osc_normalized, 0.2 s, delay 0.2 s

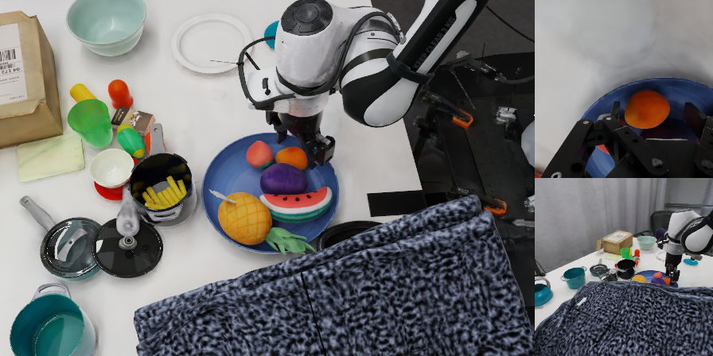R 509 -5 49, -1 -1 -100, -66 75 0, 78. Camera 606 569 943, -3 -50 -86, -100 8 -1

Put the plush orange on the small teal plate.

[0.005, -0.001, -0.025, 0.000, 0.000, 0.000, -0.77]
